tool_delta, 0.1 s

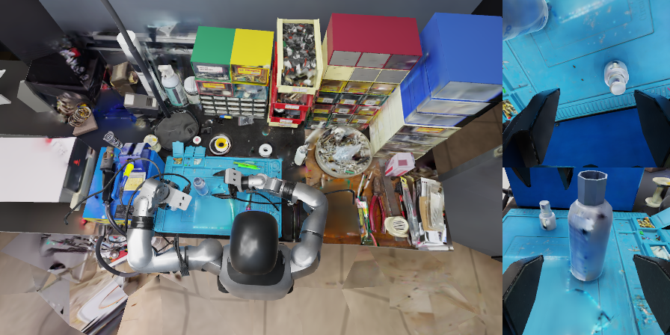R -129 928 291, -97 26 2, 2 -2 100, 69. L -270 918 239, 7 99 8, -39 10 -91, 57. Camera 1007, 0 93 36, 100 0 0

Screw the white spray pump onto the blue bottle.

R512504514503519503501 L491517515487497501501
